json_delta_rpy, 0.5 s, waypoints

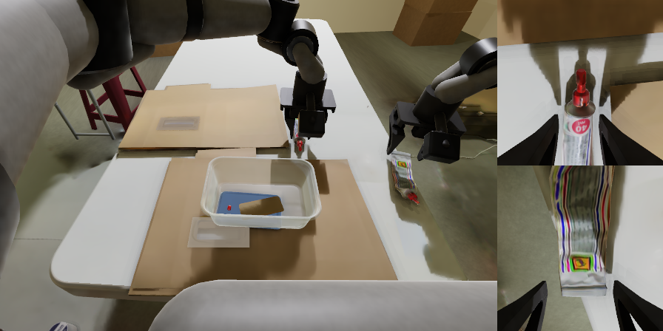R 428 -267 23, 1 0 -100, 28 96 1, 56. L 484 -60 24, 0 -2 -100, 9 100 -2, 34. Base. Camera 63 56 365, 69 -1 -73, 0 -100 1

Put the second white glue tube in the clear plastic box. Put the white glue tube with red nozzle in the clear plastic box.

{"right": {"position": {"x": 1.0, "y": -0.3, "z": -7.7}, "rotation": {"roll": 0.1, "pitch": -0.1, "yaw": -0.1}, "grip": 0.30}, "left": {"position": {"x": 0.6, "y": 0.0, "z": -9.3}, "rotation": {"roll": 0.1, "pitch": -0.1, "yaw": 0.1}, "grip": 0.11}}
